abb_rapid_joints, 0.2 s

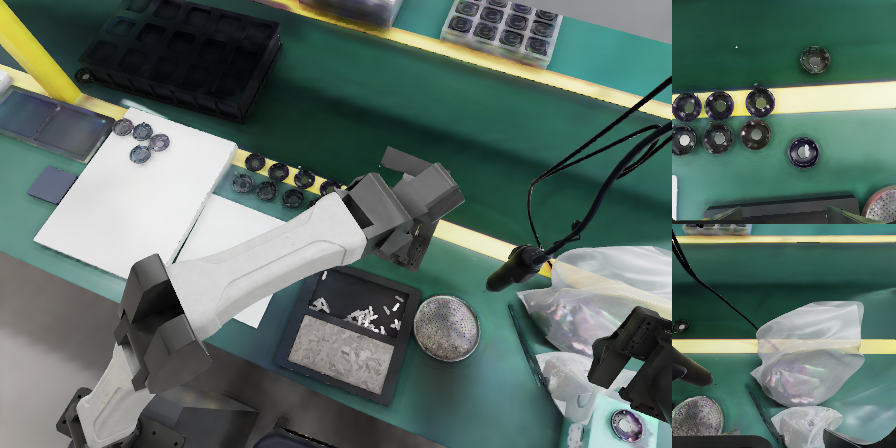R joints 0 72 71 -41 -1 0, 340 -303 227, 74 1 -67, 1 -100 0, 73. L joints -37 131 123 -61 -17 -31, 413 25 101, 45 2 -89, -4 -100 -4, 73. Camera 151 -3 762, 38 16 -91, 38 -93 0
T_ROB_R: MoveAbsJ [-0.3,72.5,71.3,-40.5,-0.7,-0.2], vmax, fine, tool0;
T_ROB_R: g_MoveTo 73.0;
T_ROB_L: MoveAbsJ [-37.1,130.9,123.2,-60.7,-16.7,-31.0], vmax, fine, tool0;
T_ROB_L: g_MoveTo 73.4;

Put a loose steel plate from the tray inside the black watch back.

T_ROB_R: g_MoveTo 73.7;
T_ROB_L: MoveAbsJ [-37.2,128.4,123.3,-61.3,-16.9,-31.5], vmax, fine, tool0;
T_ROB_L: g_MoveTo 73.0;
